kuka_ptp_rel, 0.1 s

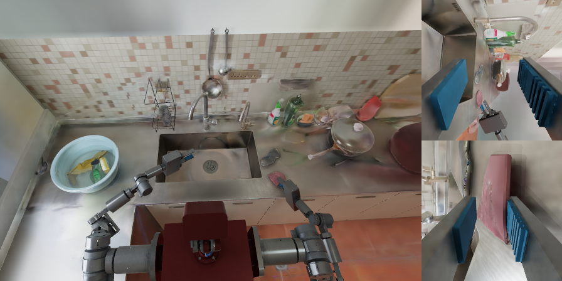R joints 81 -62 93 100 -134 33 60, 398 -438 233, 85 19 -50, -44 -28 -85, 26. L joints -114 -67 144 -103 -38 19 -82, 525 65 371, 53 -83 -18, 5 -18 98, 45. Camera -97 -2 1413, 56 -3 -83, -5 -100 1

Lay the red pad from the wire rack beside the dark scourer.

R: PTP_REL {A1 -1.16, A2 0.25, A3 0.55, A4 0.87, A5 0.37, A6 -0.19, A7 -0.05}
R: GRIP(25.9)
L: GRIP(44.2)
